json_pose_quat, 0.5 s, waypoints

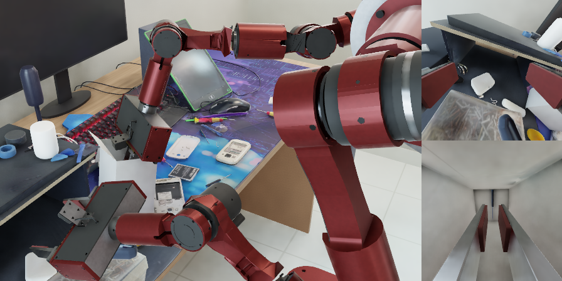R 505 200 105, 19 31 -93, 86 -51 0, 14. L 467 432 147, 93 3 -38, 14 -95 28, 92. Camera -88 859 716, 44 -73 -52, -86 -51 0
{"right": {"position": [0.505, 0.200, 0.105], "rotation": [0.089, -0.855, -0.485, -0.159], "gripper": 0.014}, "left": {"position": [0.467, 0.432, 0.147], "rotation": [0.076, 0.819, 0.138, 0.552], "gripper": 0.092}}

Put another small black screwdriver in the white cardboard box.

{"right": {"position": [0.505, 0.199, 0.151], "gripper": 0.012}, "left": {"position": [0.467, 0.433, 0.149]}}
